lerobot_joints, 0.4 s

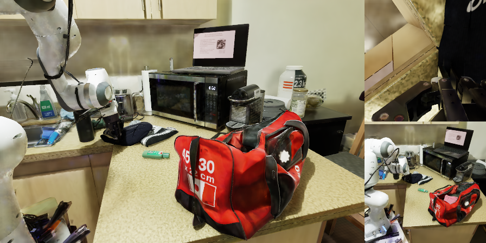R joints 36 17 3 -132 -12 161 114, 445 366 28, 18 9 -98, 87 44 20, 9. Camera 89 -506 427, 62 70 -34, 74 -67 -3
{"j1.pos": 36.1, "j2.pos": 16.7, "j3.pos": 3.0, "j4.pos": -132.4, "j5.pos": -11.7, "j6.pos": 160.5, "j7.pos": 113.6, "grip.pos": 10}

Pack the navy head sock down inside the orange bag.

{"j1.pos": 35.0, "j2.pos": 10.0, "j3.pos": 4.5, "j4.pos": -129.9, "j5.pos": -8.0, "j6.pos": 151.9, "j7.pos": 110.1, "grip.pos": 0}
